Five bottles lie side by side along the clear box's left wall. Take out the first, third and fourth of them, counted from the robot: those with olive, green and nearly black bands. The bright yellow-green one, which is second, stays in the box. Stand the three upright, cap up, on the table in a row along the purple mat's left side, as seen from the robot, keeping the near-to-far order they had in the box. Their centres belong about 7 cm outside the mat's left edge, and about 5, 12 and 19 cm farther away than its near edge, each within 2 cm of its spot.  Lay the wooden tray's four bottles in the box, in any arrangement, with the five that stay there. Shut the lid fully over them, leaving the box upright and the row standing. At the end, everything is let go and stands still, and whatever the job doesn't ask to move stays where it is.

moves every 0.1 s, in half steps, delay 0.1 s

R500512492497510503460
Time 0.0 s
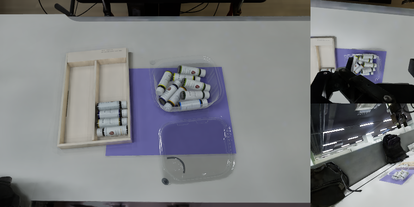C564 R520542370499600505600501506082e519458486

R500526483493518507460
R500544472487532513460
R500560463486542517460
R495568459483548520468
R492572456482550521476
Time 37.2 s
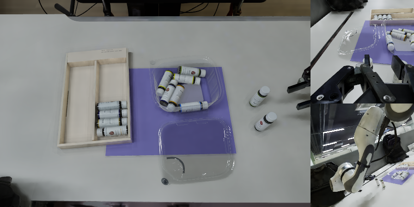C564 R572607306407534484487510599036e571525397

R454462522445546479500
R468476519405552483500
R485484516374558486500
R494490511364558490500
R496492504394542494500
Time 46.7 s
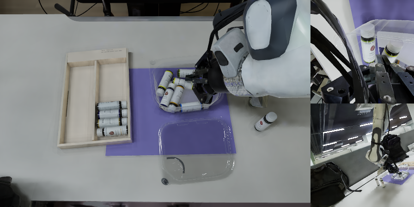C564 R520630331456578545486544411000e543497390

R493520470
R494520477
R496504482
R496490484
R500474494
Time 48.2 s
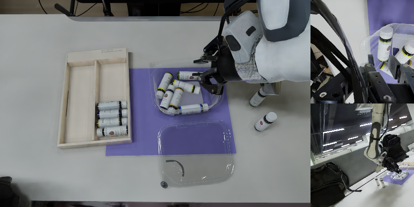C564 R525623336457578545489545412025e543490394

R496480518
R497478514493502502500
R497476514493502502500
R497476514493502502500
R497476514
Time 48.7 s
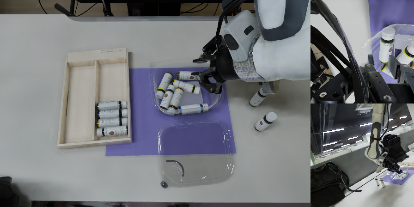C564 R525623336457579545488544411025e543489395

R495480514
R492488511
R490496507
R492504503
R493506499
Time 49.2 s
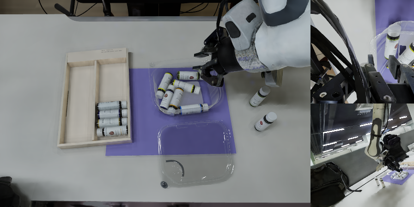C564 R525620338458579544488543410025e543485398

R496506496
R498504493
R500504494
R500504494
R500504494
R500504494
R500504494
R500504494
R500502494
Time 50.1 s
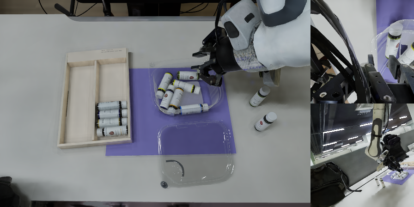C564 R524621339457579543488543410025e543486397

R501500496
hold
hold
hold
hold
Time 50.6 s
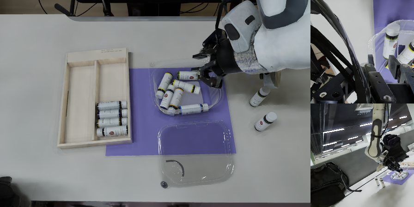C564 R524621338457579543488542410025e542486397

hold
R501500499498500490500
R501500493495500479500
R504502487493500468500
R506500489490500459500
R507496498492500465500
R510492510495500473500
R516490518498498482500
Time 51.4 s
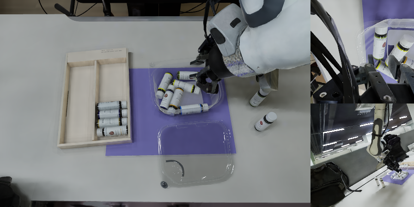C564 R522622333467586539493539408025e539485397

R520494520500498486500
R520496520500498486500
R517496517501500487500
R510494513500500489500
R503494508500500492500
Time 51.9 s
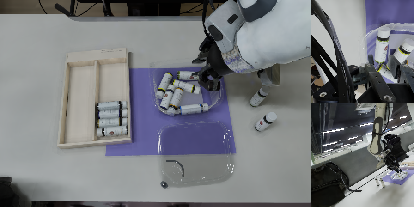C564 R525622335470587539495539408025e538483398

R501494504
R500498503
hold
R501504499
R501504499
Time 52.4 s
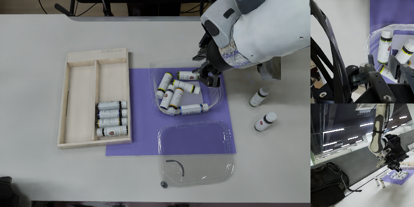C564 R525621336473588539496539408025e536481399

R500504497
R499504496
R499504496
R499504496
R499504496
R499514496
R500522494
R498532493
R500538492
R501540490
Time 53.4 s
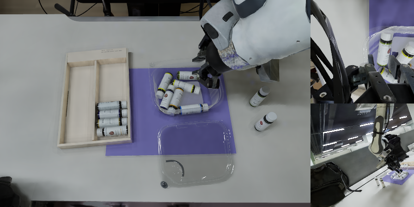C564 R525624336473588539497539408025e537483398

R501540490
R501534490
R503530491
R504524493
R503522494
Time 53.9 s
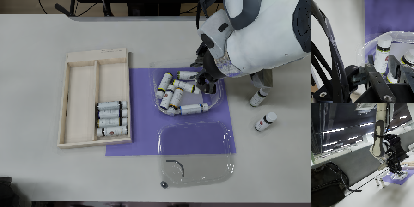C564 R524630336472588539497539408025e538486395

R504520496
R504520496
R503518497
R503518497
R503514497
